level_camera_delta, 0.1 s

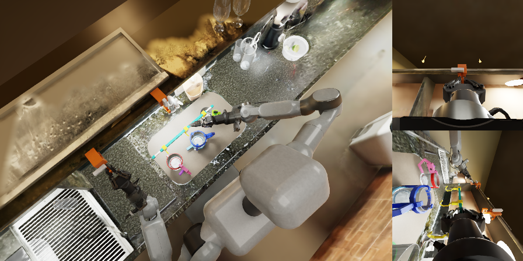R -27 1063 349, -98 -1 -21, 1 -100 1, 12. L -367 893 125, -51 -65 56, 74 0 67, 10. Camera 1272, 0 96 29, 100 0 0

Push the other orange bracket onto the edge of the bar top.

R500500500500500500488 L498501500500500499490
